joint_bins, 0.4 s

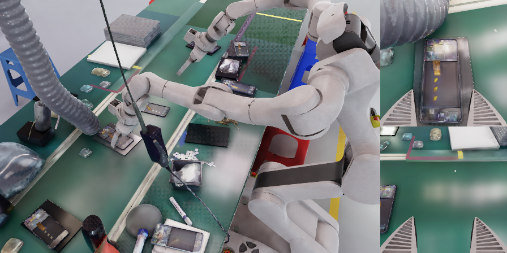R joints 39 -78 -104 -108 115 -33 -37, 617 -356 140, 57 -1 -82, -2 -100 0, 99. L joints -6 -20 -23 -39 51 66 -23, 718 106 28, 39 -9 -92, -21 -98 1, 99. Camera 88 835 1020, 27 -65 -71, -92 -38 0

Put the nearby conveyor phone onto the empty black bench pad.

128 128 128 128 128 128 128 212 121 131 120 145 122 120 141 197
